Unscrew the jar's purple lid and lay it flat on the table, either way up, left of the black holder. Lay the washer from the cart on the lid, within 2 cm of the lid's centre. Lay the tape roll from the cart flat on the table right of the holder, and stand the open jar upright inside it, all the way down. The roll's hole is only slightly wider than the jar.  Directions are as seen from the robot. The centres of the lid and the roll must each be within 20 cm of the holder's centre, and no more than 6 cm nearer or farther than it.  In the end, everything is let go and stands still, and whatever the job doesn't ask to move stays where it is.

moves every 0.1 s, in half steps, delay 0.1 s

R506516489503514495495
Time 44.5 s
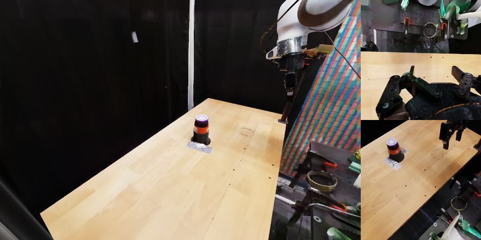C530 R605557384511595471445481419088e675444326

R510534476509530492495
R513548465512542487491
R516556458516550487495
R520554455516552487491
R522550455518554488500
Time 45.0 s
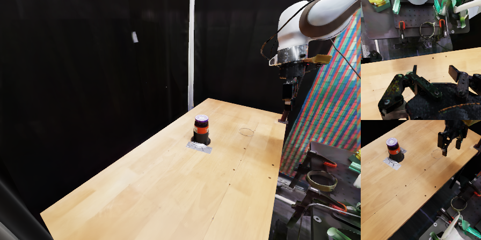C530 R607566379513595473427490432077e675444325

R524548457518554488490
R524546457518554488500
R524546457518554488491
R522548457518554488495
R522548457518556488491
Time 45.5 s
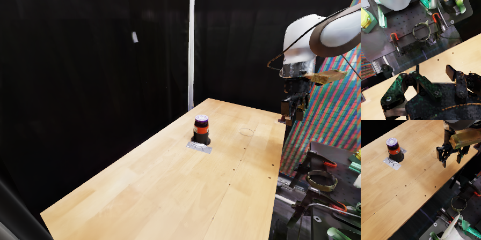C530 R610576371515596478410504458062e675445322

R522548457518556488495
R522548457518556488492
R520548457517556491495
R520548457517556491491
R520550457516556489495
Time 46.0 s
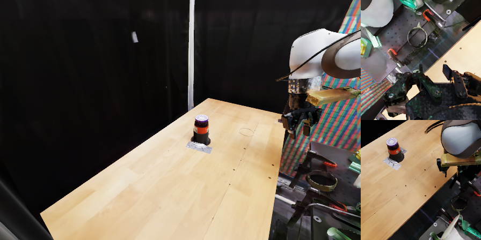C530 R613586364517597483402516490050e674445320

R521550459516556489492
R519554460516556489495
R513540471511540492495
R511538473509538492495
R508534476509536492495
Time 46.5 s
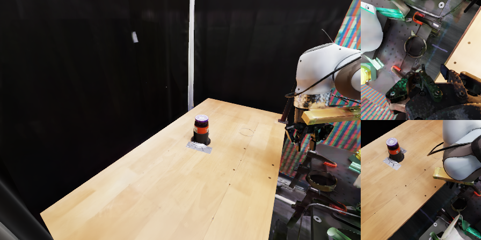C530 R617594357520597486404523518041e671445319

R508534476509536492500
R507526482505526495500
R505524485506524497495
R506520487504522497495
R506520487504522497500
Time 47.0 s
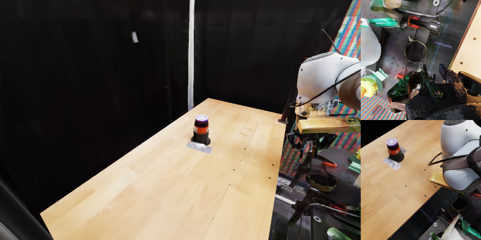C530 R618599354522597487409525534032e667445321

R505518485504522497500
R504518487506520497500
R504518487506520497500
R504516487504518497500
R502512491502514500500
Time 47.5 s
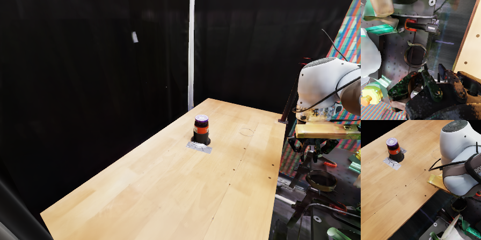C530 R619602351523596487414527543032e665445322

R503508495502510500500
R502506498502506500500
hold
hold
hold
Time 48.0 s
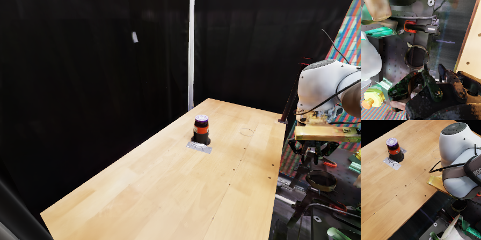C530 R619603351524596487415527545032e664445323

hold
hold
hold
hold
hold
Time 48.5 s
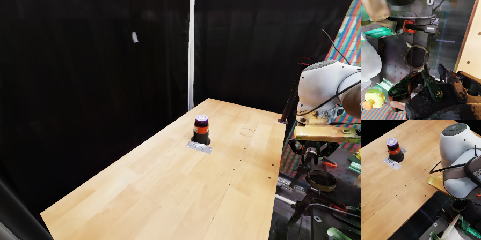C530 R619603351524596488415527546032e663445323

hold
R505528495
R513552491
R516566489
R518570488
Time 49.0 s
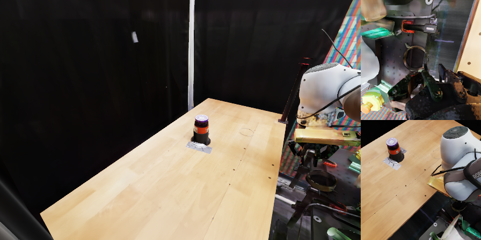C530 R620607350522597488416525547032e660446327

R515562491
R511554494
R509544494
R506532499
R504526501
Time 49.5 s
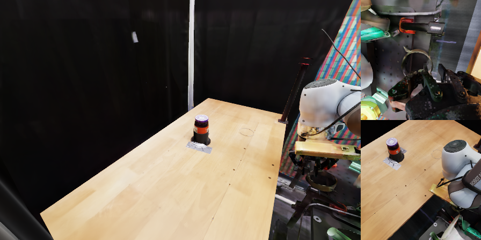C530 R623617348523597487416526547032e651449337

R503522506
R502520508
R501522506
R501522506
R499520504
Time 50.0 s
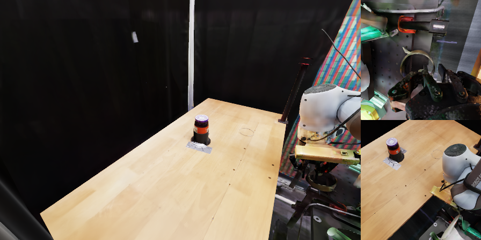C530 R624620348523597487416526548032e647451342

R498514502
R496510503
R495506505
R495502507
R495502507
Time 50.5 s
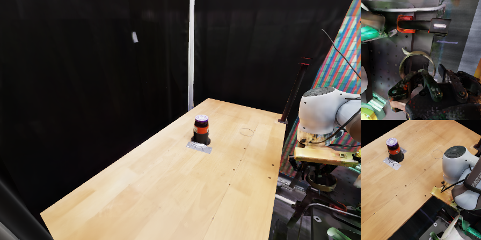C530 R624622347523596486416526548032e645452344

R497502507
R499502504
hold
hold
hold
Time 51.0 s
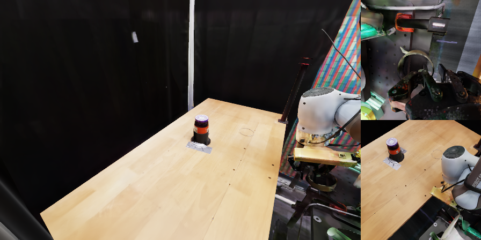C530 R623622348523597487415526546032e645452344

hold
hold
R502498500500500500468
R502498500500500500468
R502498500500500500471
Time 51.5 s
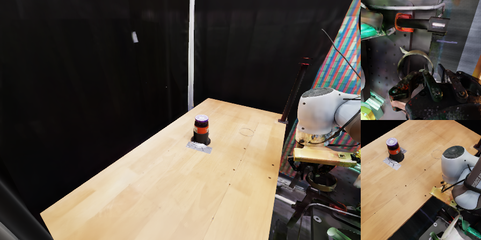C530 R623622348523596487415526546018e644452344

R502498500500500500482
R502498500500500500492
hold
hold
hold
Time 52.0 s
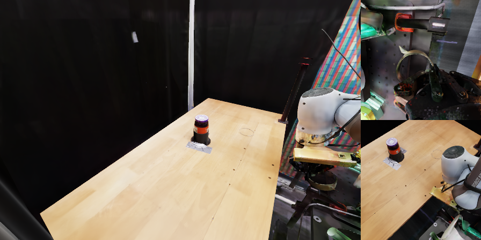C530 R623622348523596487415526546004e646451342

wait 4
R493462505
R484424511
R463398532
R447384553503496506496
R438410569505492507496
R433440576504492509496
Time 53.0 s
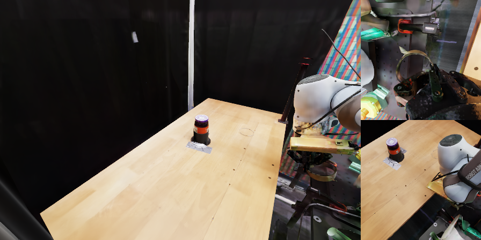C530 R617609353523596488416526547004e654447333

R433470574502492508496
R452490556497492505496
R450502559497492505496
R443508564497490505496
R435510572497490505496
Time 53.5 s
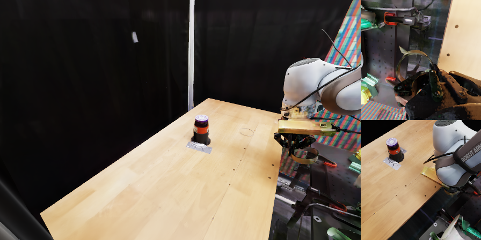C530 R608603364519598492413520545004e656447332

R444512560496490503496
R443514562494490503496
R439514565496490503496
R433512574497490505496
R447512561496492503496
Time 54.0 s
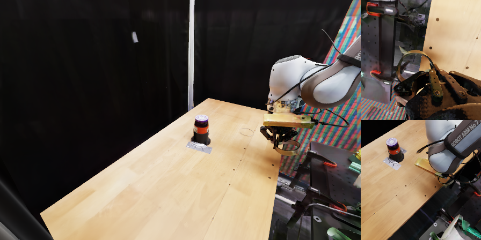C530 R597603375516599494411517542004e652449339

R445514564496492503496
R442516568496490503496
R433516576499488504496
R447516561498490502496
R445518564498490502496
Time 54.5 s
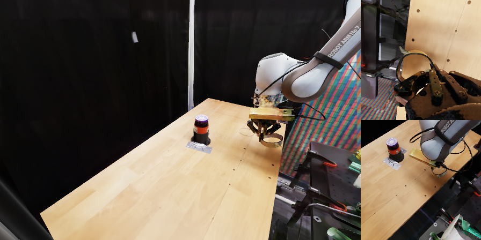C530 R587602386512599495409513540004e648452346

R444518568498490502496
R435516576498488502496
R449516563498490502496
R446518566498490502496
R442520568498490502496
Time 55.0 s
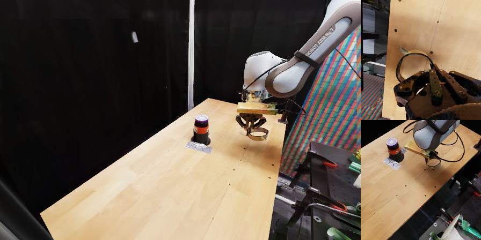C530 R578602396509599497408510537004e644455353

R436520578498490502496
R447522563498490502496
R446524566498490502496
R442524568498488502496
R435522576500488502496
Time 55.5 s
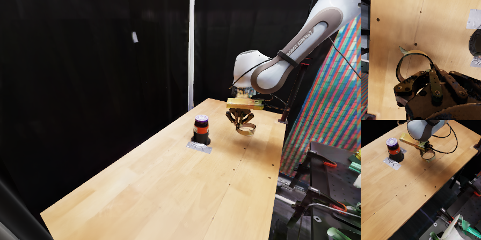C530 R568601407506600498406507534004e640460359

R447522563500490500496
R446524566500490500496
R442526568500490502496
R433524576500488502496
R447526563500490502496
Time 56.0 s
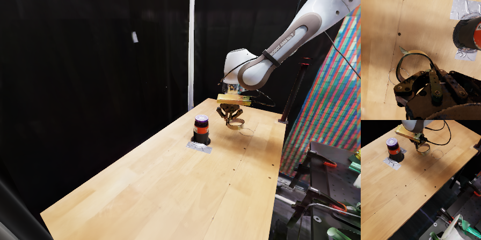C530 R558601418503600499405503531004e636466365

R446530566500490502496
R442532568500488502496
R435534574500488502496
R447534561500490502496
R453550552500492500496
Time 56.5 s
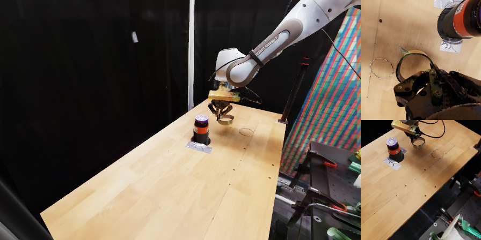C530 R549601429500600500404499527004e631473370

R463564540500492498496
R468568533499492496496
R471568530499494496496
R475562527499494496496
R481554526502494498496
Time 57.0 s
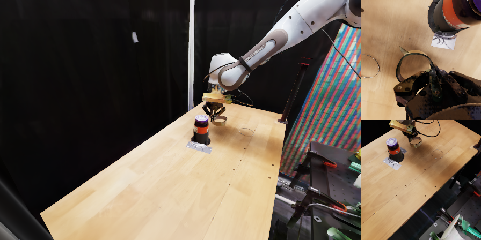C530 R543607434499600500404499527004e627480374

R484546523502494498496
R491544518501494496496
R494544513501494496496
R496546511501494496496
R498546509501494496496
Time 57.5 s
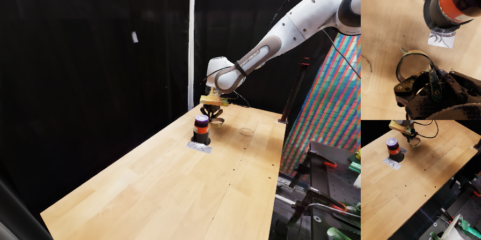C530 R541611436499600500404499527004e625484376

R500542508502494498496
R500536508502494498496
R500530508502494498496
R498528511502494498496
R498528511502494498496
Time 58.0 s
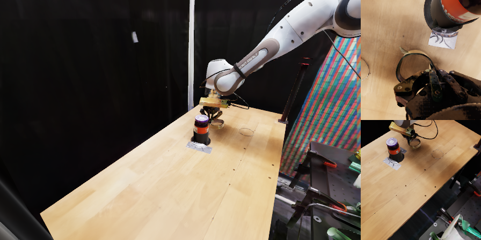C530 R541613436499600499404499526004e624486376

R500528508502494498496
R499526506
R499518504
R497508505
R496500503
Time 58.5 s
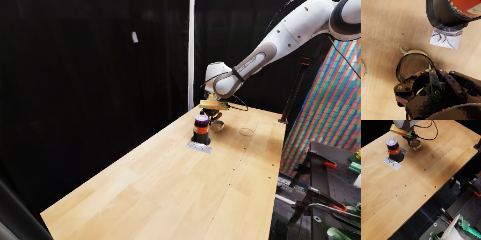C530 R542617437501600500403501524004e623488377

R498496502
R500496500
hold
R504498497
R504498497
R504498497
R504498497
R504498497
R504498497
R504498497500500500526
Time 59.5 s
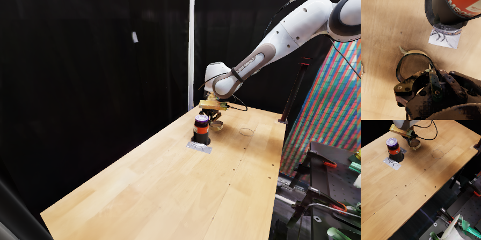C530 R541616437500600500403500524004e623489377

R504498497500500500526
R504498497500500500524
R502498498500500500514
R502498500500500500505
hold
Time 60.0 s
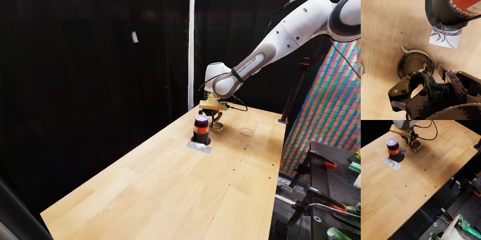C530 R541617437501600500403501524030e623489377

hold
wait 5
R500454500
R500408500
R502368498500500500513
R506344491498502498513
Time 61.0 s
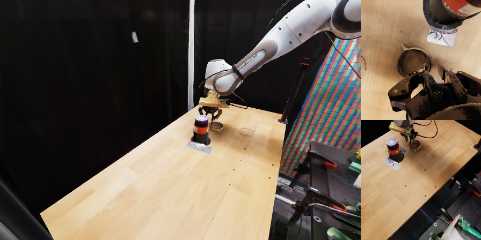C530 R540608439499600503403499524033e625484375

R508338478493502497523
R503344465491502498514
R490380441492510500525
R480416420492518500515
R477450413491524498512
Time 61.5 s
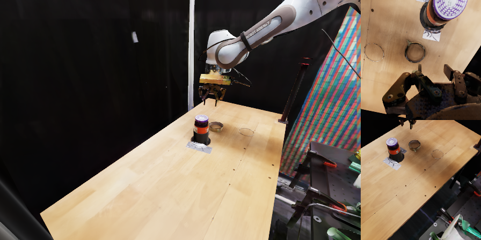C530 R539580436499600504403498526063e629472367

R469478404491530498515
R464492401491532498509
R465498403492534500507
R475498423492528500500
R479498435494526499510
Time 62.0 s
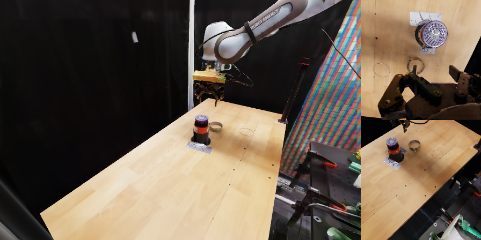C530 R532578420500600503408499540078e628468361

R481496447494524499509
R483496452494522501507
R481496455494520501500
R484496460496518501500
R485496464496516501500
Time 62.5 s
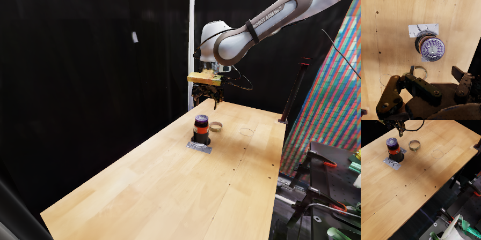C530 R530578413501600502413500549088e627467358

R486496468496514501500
R486496470496514501500
R486498472496512501500
R486498472494512501500
R488498478494510501500
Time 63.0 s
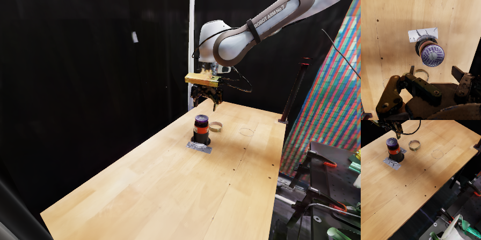C530 R528578409501600502415500552088e627467357

R490498482494510501500
R491496485496508501500
R493496487496508501500
R493496487496508501500
R493498487496506501500
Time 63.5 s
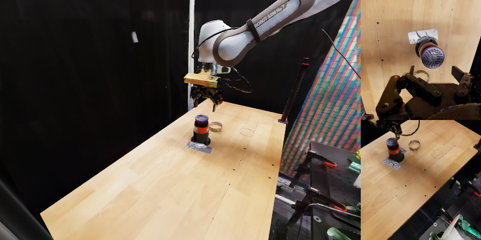C530 R528578408501600502416500554088e627467356

R494498489496506501500
R497498493
R497498496
hold
hold
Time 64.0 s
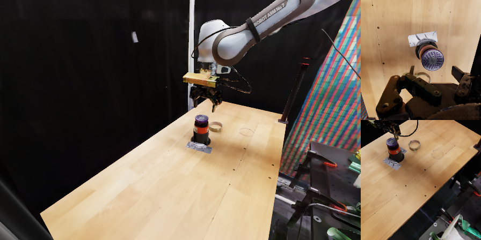C530 R527577407500600501417500556088e626467356

hold
R494518501
R490532500
R485542499
R486540501
R482542503
R479538508
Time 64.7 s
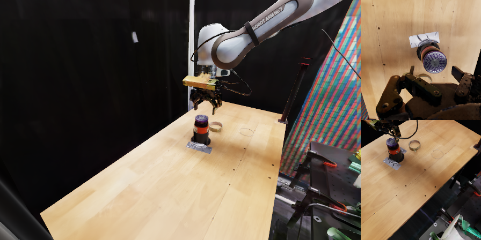C530 R528581406502600499417502556088e625468356

R478536510
R476534511
R476530511
R476528511
R476530513
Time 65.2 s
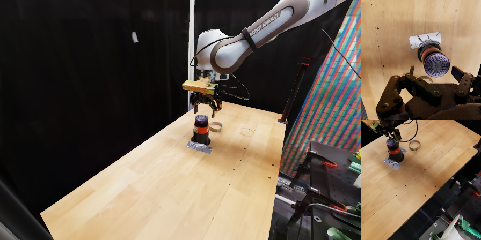C530 R527585405503600499417503556088e624470357

R478532512
R478528512
R480522512
R480518512
R480514512503498506500
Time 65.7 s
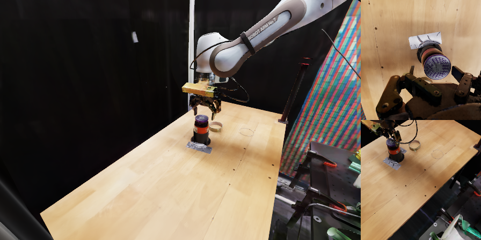C530 R527587405503600499417503556088e623471357

R480514512503498506500
R480514512
R483514509
R489512506
R493506505
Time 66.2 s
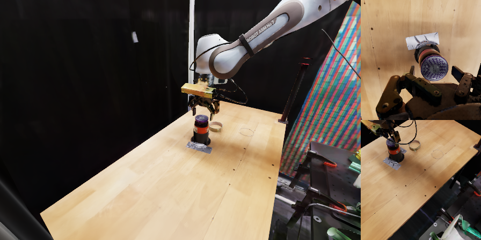C530 R525589406500600500417500556088e622472358

R496500503
hold
R502496502
R504498501
R504498499
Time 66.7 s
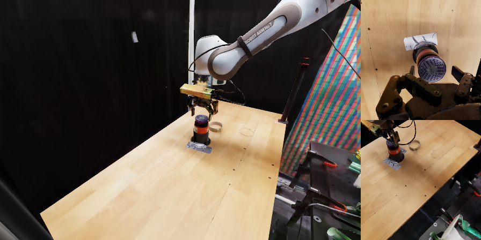C530 R524589407500600500417500556088e622472358

R504498499
R504498499
R504498497
R504498497
R504498497
R504498497500500498460
R504498497500500498460
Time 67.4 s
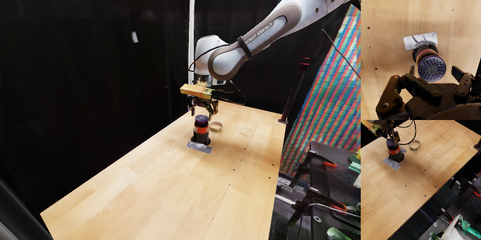C530 R524589407500600501417500556084e622472358

R504498497500500498460
R504498499500500498460
R504500499500500500460
R504500499500500500460
R504500499500500500460
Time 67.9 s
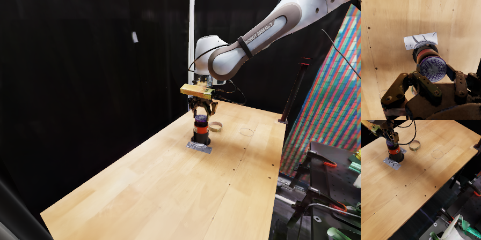C530 R524589407500600501417500556064e622472358

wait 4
R504500499500454500490
R504500499500406500490
R504500499498372500490
R502498500498356498490
R502498502498348498490
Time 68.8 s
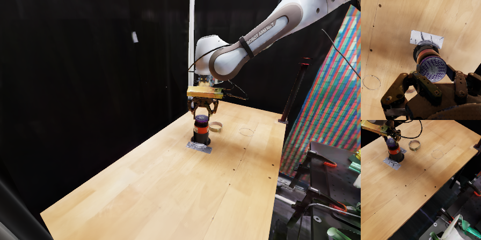C530 R524589406500600501400500504064e623472360

R500498502500346498490
R501498504500344498490
R501498504498344498490
R501498504498344498490
R501500504498344498490
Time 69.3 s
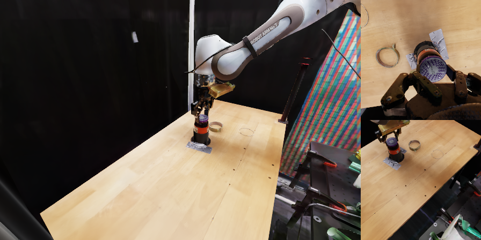C530 R525588407499600501445501417064e625473364

R498498502498392498490
R498496502498438498490
R498476502498474498490
R497456505498488498490
R495458507
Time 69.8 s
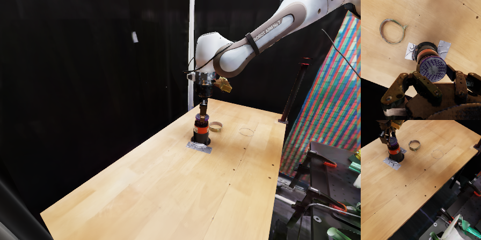C530 R525586406500600500488500401064e627472366

R494464509
R493478507
R495490505
R495494505
R493494505
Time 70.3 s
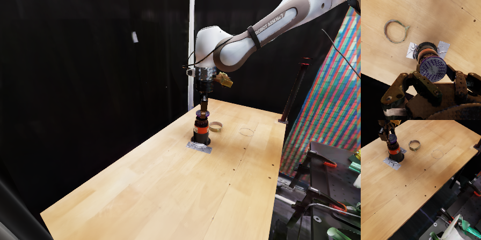C530 R526582406501600501490501401064e628471365

R493494503
R492496502
R493500497
R493502495
R495504497
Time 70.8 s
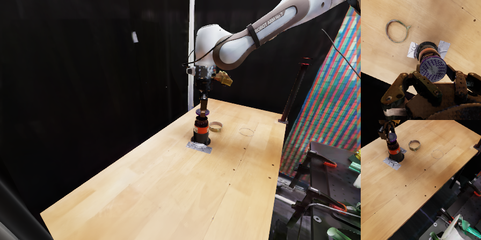C530 R525581407500600500489501401064e628471365

R496506499
R498506500
R498504500
hold
hold
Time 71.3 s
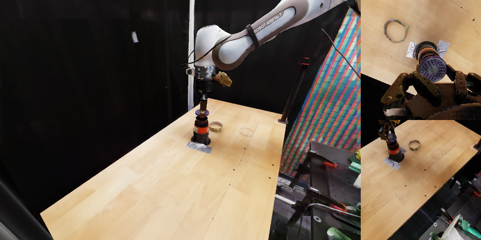C530 R525581407500600499489499401064e628472365

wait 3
R486500472500506500490
R471500447500510500490
R461500424502516500490
R454502413502520500490
R452502410504522499490
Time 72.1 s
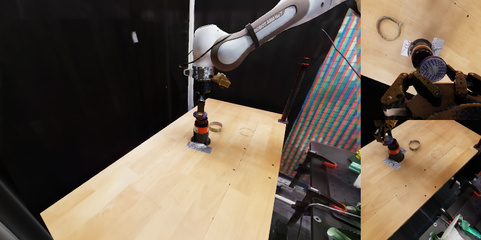C530 R520581398499600499485499401064e626472363

R455502415504524499490
R456514423504526499490
R458526431504526499490
R461536436504526499490
R466560454504520499490
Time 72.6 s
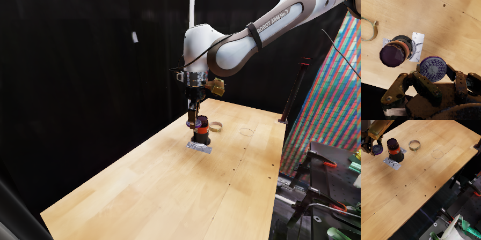C530 R512583380500600498474498403064e621474359

R471578469504516501490
R474590483505510503490
R479600498507508503490
R483602507507506503490
R484600513509506502490
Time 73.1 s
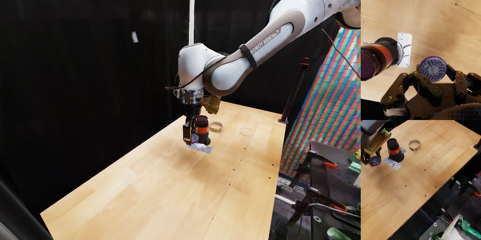C530 R510598374501600496470496405064e615480358

R484572513511504504490
R484562513511504504490
R484554513511504504490
R486550513511504504490
R488546513511504504490
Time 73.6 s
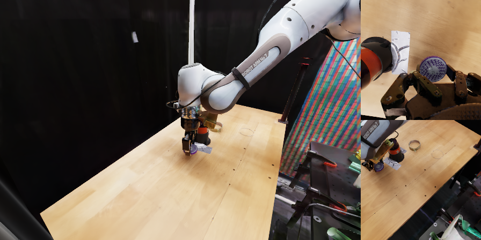C530 R509610374502600495469496405064e611486360

R488542513511504504490
R488536513511504504490
R488530513511502504490
R488526513511502504490
R490524512511502504490
